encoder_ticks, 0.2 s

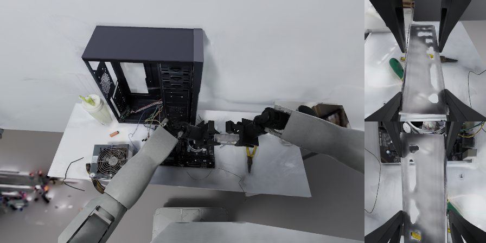R joints -39 -58 76 106 -12 -38 42, 436 -173 146, 4 32 -95, 100 -9 1, 52. L joints 8 18 -35 -84 -2 1 62, 442 -93 133, -7 -92 -39, -100 8 0, 47. Torso joints -170. Base. Head 0 64. Camera 160 62 864, 45 0 -89, 0 -100 0
1601,1384,2907,3256,1908,1611,2526,52,2140,2250,1647,1096,2028,2063,2750,47,-170,0,0,2048,2048,2772

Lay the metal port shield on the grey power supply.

1601,1384,2906,3256,1908,1611,2526,70,2140,2250,1647,1095,2028,2063,2750,35,-170,0,0,2048,2048,2772
